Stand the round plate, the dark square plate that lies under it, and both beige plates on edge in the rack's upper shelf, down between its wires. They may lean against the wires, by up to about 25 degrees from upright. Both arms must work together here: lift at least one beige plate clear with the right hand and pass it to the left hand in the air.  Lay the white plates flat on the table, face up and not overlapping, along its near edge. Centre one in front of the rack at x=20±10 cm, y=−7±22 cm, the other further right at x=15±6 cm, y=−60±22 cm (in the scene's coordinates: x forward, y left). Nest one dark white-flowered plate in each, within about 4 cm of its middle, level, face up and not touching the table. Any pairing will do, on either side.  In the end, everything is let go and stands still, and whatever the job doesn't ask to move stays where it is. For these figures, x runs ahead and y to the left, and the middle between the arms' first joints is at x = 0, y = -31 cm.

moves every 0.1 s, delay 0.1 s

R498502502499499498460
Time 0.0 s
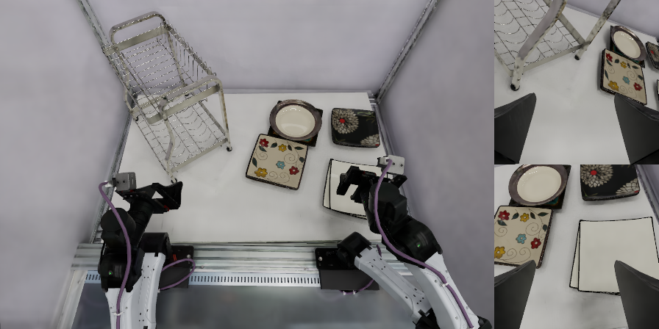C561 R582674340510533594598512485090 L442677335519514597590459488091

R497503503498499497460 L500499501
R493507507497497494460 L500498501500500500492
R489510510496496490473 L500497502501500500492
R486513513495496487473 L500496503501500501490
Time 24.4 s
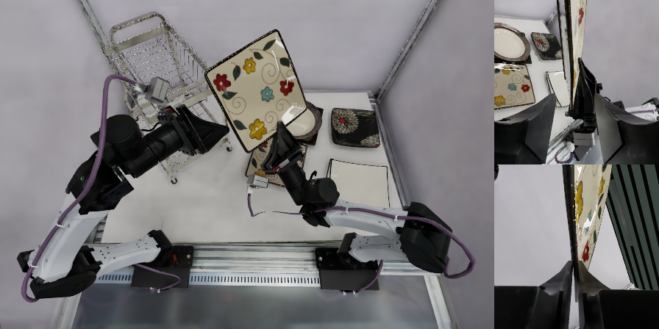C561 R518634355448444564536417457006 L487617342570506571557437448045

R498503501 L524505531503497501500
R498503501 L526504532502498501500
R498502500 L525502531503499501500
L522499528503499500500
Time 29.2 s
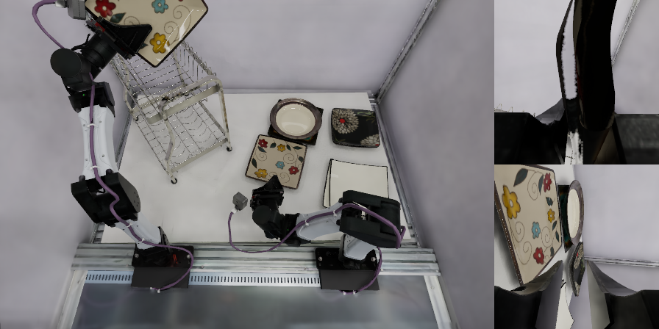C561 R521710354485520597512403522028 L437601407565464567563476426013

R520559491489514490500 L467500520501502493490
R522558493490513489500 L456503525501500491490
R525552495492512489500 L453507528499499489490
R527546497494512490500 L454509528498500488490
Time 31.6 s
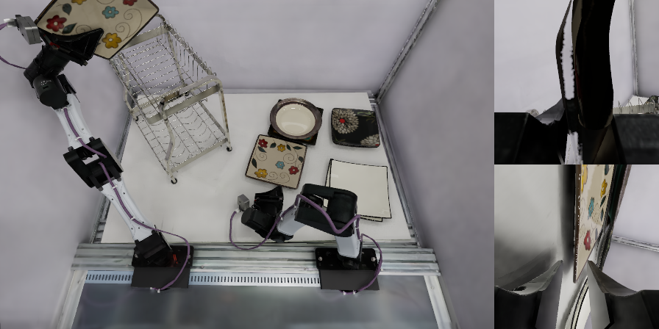C561 R528734357504534594506406534028 L405606411572451549563519425013

R498499500 L475493529483502472490
R498499500 L476493527485501475490
L479493524487500479490
R498499500 L483493519489500483490
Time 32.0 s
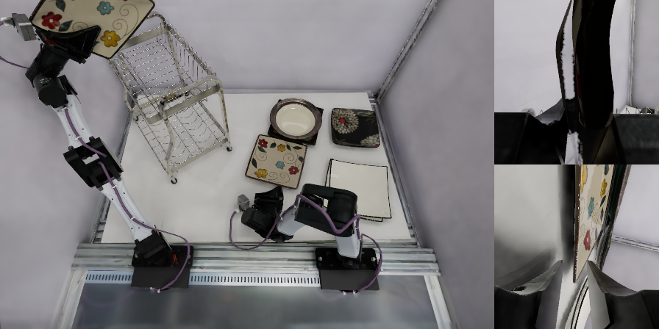C561 R528734357504534594506406534028 L401606415566445551564505423013

L488493514492499487490
L492495510493500491490
L495498508494500495490
L500498504496500499490
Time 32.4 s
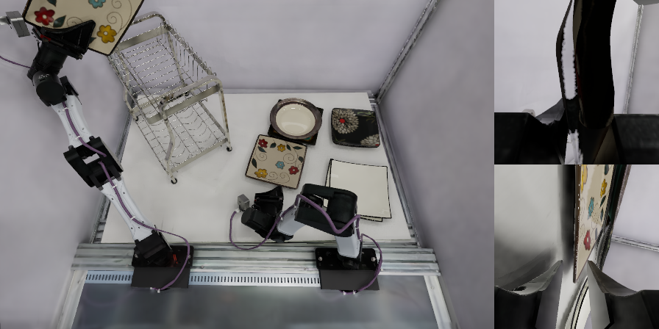C561 R528734357504534594506406534028 L398605418560441555564494424013

L502498500
L505497497
L506496495502500503490
L506496494503500504490
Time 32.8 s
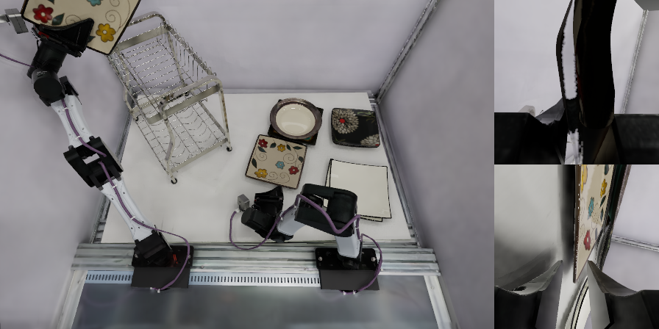C561 R528734357504534594506406534028 L396605420557442558564488424013

L506496494503500504490
L505497495503500504490
L504498496502500503490
L503500497
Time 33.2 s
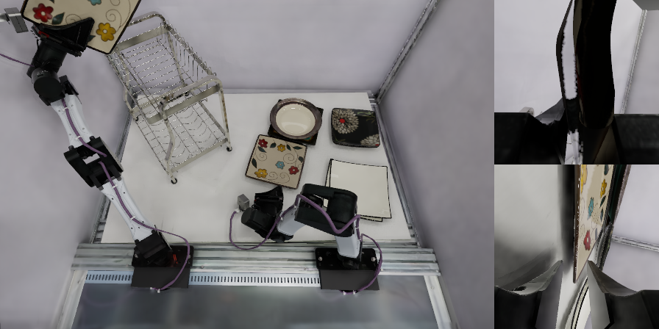C561 R528734357504534594507406534028 L397604419558441556564490424013

L501502499
L501502500
L501503501
L500502501
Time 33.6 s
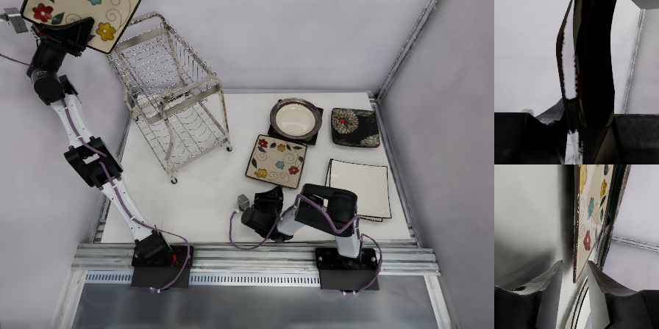C561 R528734357504534594507406534028 L397604418559441556564491424013

R499500502 L500504501
R499500503 L500505501
R499501506 L500509501
R499502508 L500513501
R500504511 L503518503496500503490
R499506512 L508516502495500507490
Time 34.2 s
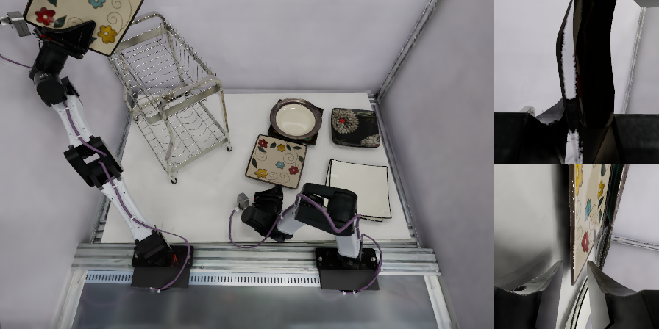C561 R527733358504533594508406533028 L397608420558441556564490424013

R499508513 L518513501494500513490
R498510514497498498500 L526511500493501518490
R497511515497498499500 L530512502490501522490
R496511516497498499500 L530515504488501523490
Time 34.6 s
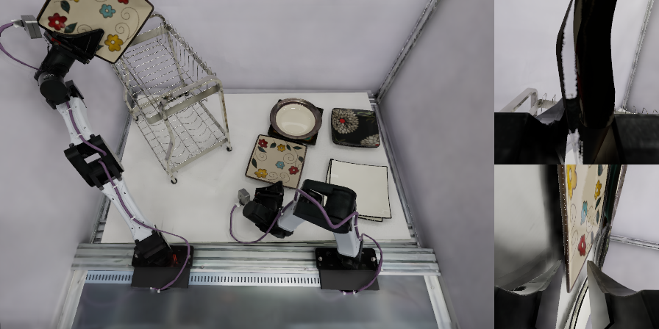C561 R529734362506533594508406532028 L400616423564454561565491424013

R495510516498497499500 L528519507486500523490
R494510517498497500500 L524523509485500523490
R494509516498497500500 L522525510485500523490
R494509516498497500500 L521527510486500523490
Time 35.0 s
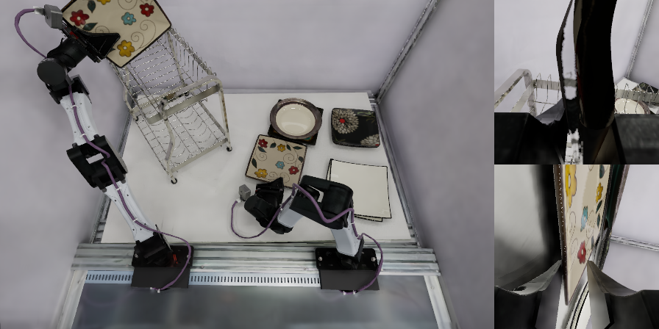C561 R529735367507533594508406532028 L408621426572477565566494425013

R493508513498496500500 L517529507487501520490
R493507511498496500500 L515528504490501518490
R493506508498497500500 L510523497494502514490
R493505506499497501500 L507518493498503511490
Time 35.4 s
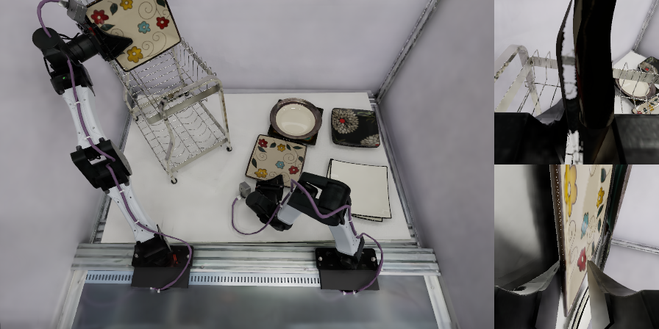C561 R529736369506534594507406533028 L412628431573495568568493427013

R493505505499498501473 L504512493501503507526
R494505504499498501473 L503502491504504505526
R495503504500498501483 L505494489506505505523
R495502504500499501494 L506501489503507504500
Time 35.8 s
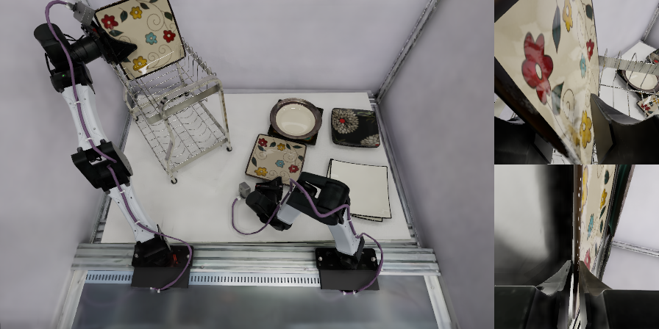C561 R529737369505535594507406534008 L412631431570499572572495430037

R495501504500499501494 L508506489501510503500
R496501503500499501494 L509507489500511503500
R497500501 L508507489499510502500
R497500499 L504507486499509502500
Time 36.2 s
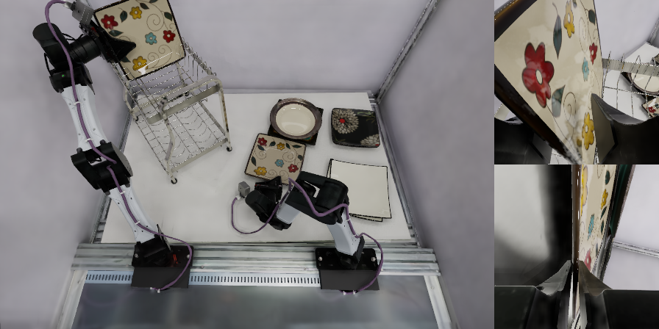C561 R528737370505534594507406534008 L412630431569499572572498431038

R497499497 L500507483498508501500
R497499491 L489506475498504500500
R497498486 L479506468497502500500
R498498486 L479505472497501500500
